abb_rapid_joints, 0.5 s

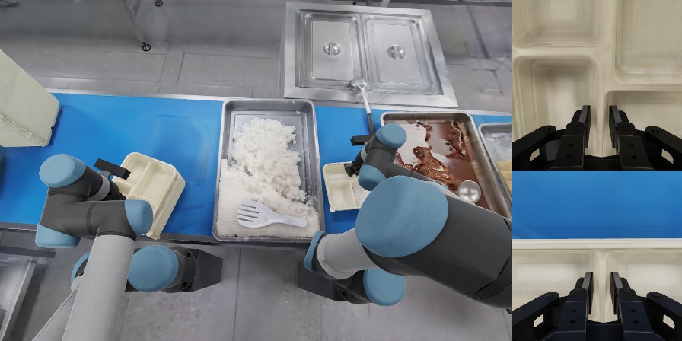R joints -204 -87 139 -142 -90 -33, 384 -332 37, -1 1 -100, 15 -99 -1, 16. L joints -174 -132 145 -103 -90 23, 185 464 152, 0 0 -100, -30 -95 0, 17. Camera 6 37 944, 37 1 -93, 6 -100 1
T_ROB_R: MoveAbsJ [-203.9,-87.1,139.3,-141.6,-89.9,-32.5], vmax, fine, tool0;
T_ROB_R: g_MoveTo 16.2;
T_ROB_L: MoveAbsJ [-174.3,-131.7,144.5,-102.7,-89.9,23.4], vmax, fine, tool0;
T_ROB_L: g_MoveTo 17.3;

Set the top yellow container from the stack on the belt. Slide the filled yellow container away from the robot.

T_ROB_R: MoveAbsJ [-204.0,-87.9,138.8,-140.8,-89.8,-32.5], vmax, fine, tool0;
T_ROB_R: g_MoveTo 0.0;
T_ROB_L: MoveAbsJ [-174.3,-132.4,142.7,-100.6,-89.9,23.4], vmax, fine, tool0;
T_ROB_L: g_MoveTo 0.1;
